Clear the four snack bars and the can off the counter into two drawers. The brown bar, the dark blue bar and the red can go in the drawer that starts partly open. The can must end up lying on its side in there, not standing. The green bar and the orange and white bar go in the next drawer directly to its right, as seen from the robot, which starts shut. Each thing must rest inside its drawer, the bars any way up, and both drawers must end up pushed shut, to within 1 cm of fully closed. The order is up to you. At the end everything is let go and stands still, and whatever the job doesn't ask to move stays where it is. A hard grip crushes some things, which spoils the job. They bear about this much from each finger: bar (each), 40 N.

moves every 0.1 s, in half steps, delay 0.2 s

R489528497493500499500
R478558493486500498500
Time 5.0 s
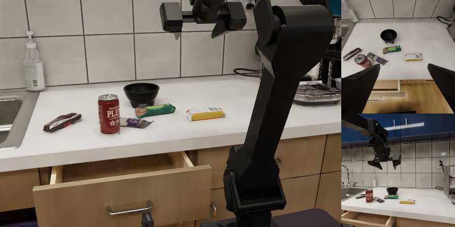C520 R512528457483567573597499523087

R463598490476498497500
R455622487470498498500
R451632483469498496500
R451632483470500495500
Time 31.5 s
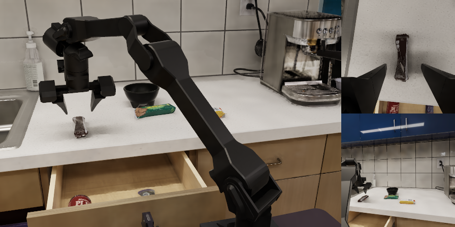C520 R435580469487591539594499534063

R495514507501502502500
R493530517
R491546518500504500500
R491550518
R494546514
R496542509
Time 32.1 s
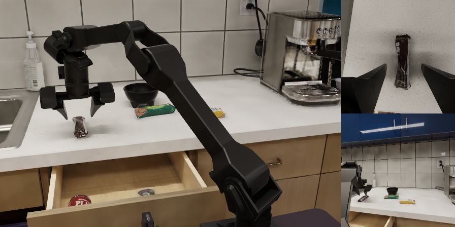C520 R434587471487591539595500532063

R497534504500502500494
R499524503500502500494
R500510500500500500488
R500504500500500500488
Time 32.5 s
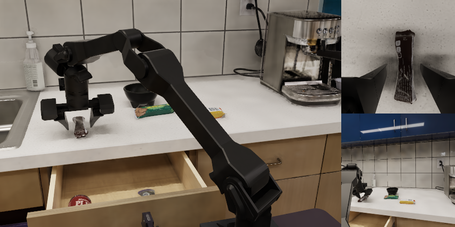C520 R433594473487591539595500531056

R500502500500500500488
R499502498500500500488
R500500500500500500488
R500502500500500500488
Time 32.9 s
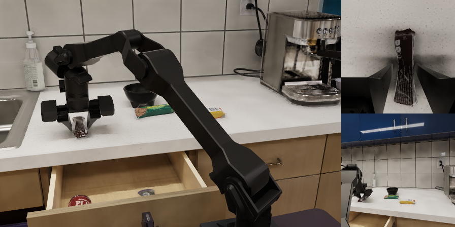C520 R433595473487591540595500531036

R500502500500500500488
R500500500500500500488
R502502499500500500488
R500500500500500500494
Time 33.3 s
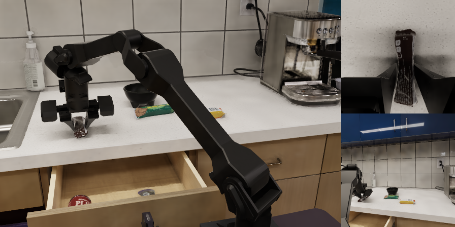C520 R433595473487591540595500531026

R500500500500500500494
R500500500500500500494
R507490487499500498504
R512480476499502498500
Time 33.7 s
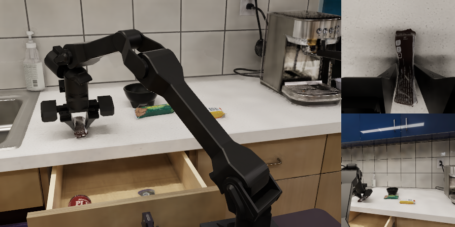C520 R433595473487591540595500531025

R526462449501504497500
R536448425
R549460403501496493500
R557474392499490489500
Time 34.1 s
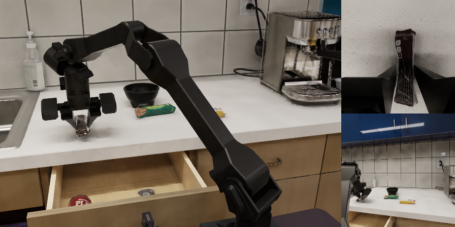C520 R437590466490591539595498530026

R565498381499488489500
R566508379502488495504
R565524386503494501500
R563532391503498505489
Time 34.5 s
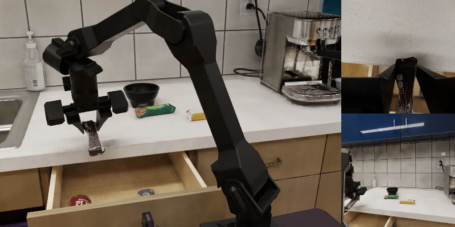C520 R448586443493592539593492536024

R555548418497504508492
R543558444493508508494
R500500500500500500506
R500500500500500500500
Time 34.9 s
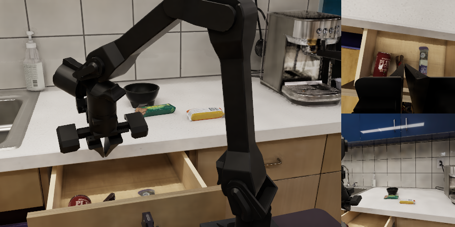C520 R460593424490592539593495536005

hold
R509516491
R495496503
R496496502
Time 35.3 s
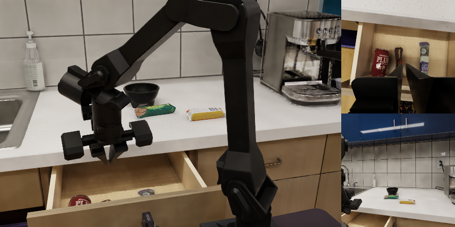C520 R462595423490592537594496535006

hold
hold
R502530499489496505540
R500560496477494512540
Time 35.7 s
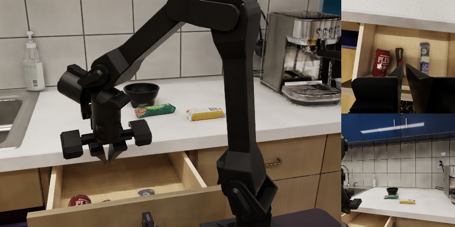C520 R461595423489592538594496535006

R502578495471492515540
R501578493471494515528
R502546495484496508514
R501514497495498503500
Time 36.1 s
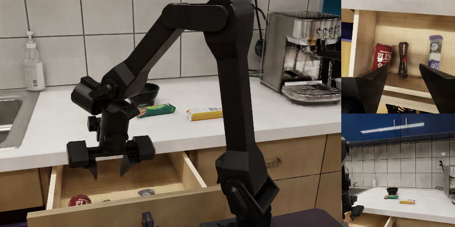C520 R461606422481595524592509538062

hold
hold
hold
hold
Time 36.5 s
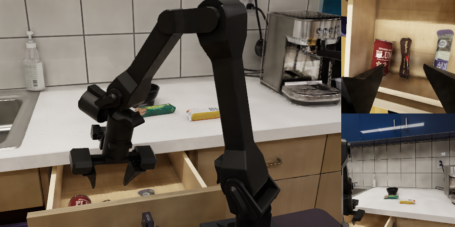C520 R461610421478596519591513539071

R500522500500502500494
R500544500500504500494
R501560497497502499488
R503564496497502499488
R501558497499502498489
R499552498
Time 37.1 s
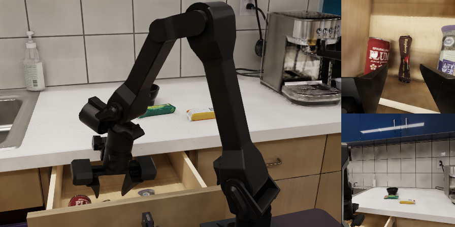C520 R461618422478596519592513537052

R499548498
R500548500
R502538499500500500488
R502528499498500501494
